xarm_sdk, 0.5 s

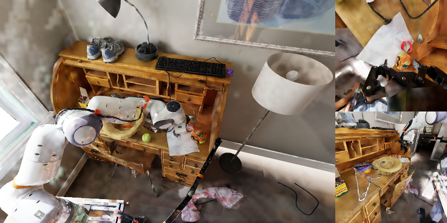R 523 -583 133, 23 -22 -95, 75 -58 32, 84. Camera -104 -503 1028, 66 3 -75, 5 -100 0
arm.set_servo_cartesian([523.2, -582.6, 132.7, 161.5, 1.6, 52.1])
arm.set_gripper_position(850)

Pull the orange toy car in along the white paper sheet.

arm.set_servo_cartesian([523.0, -654.3, 107.5, 159.0, 0.3, 45.5])
arm.set_gripper_position(849)
